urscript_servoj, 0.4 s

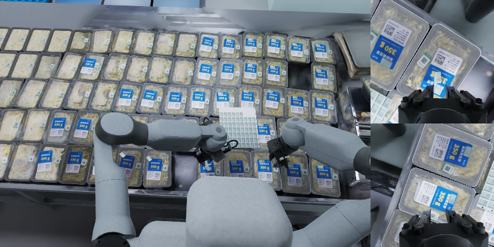R joints 74 46 -136 106 33 -7 -47, 416 -313 128, 0 0 -100, 93 38 0, 32. L joints 149 78 -96 -90 -7 18 66, 416 -33 87, 1 0 -100, -52 85 0, 25. Camera -43 35 1319, 47 2 -88, 5 -100 0
servoj([1.2846, 0.8018, -2.3784, 1.8452, 0.5840, -0.1269, -0.8243]) # right
rq_move(164) # right
servoj([2.5992, 1.3692, -1.6728, -1.5792, -0.1135, 0.3107, 1.1520]) # left
rq_move(185) # left

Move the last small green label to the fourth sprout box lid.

rq_move(163) # right
servoj([2.6155, 1.3918, -1.6672, -1.5693, -0.1112, 0.3376, 1.1453]) # left
